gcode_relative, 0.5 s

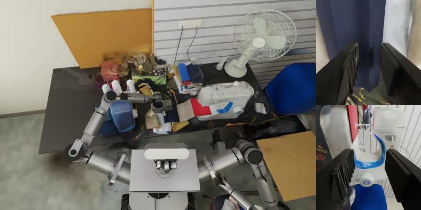R 208 -375 152, 100 -4 0, 0 0 100, 40. L 401 -43 65, 3 -24 -97, -11 96 -24, 26. Camera -157 48 1233, 48 -3 -88, -1 -100 2

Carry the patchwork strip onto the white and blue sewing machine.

T1 G91 G1 X0.0 Y0.0 Z0.0 A0.0 B0.0 C0.0 S40.4
T2 G91 G1 X-1.0 Y6.8 Z29.0 A0.0 B0.0 C0.0 S26.5
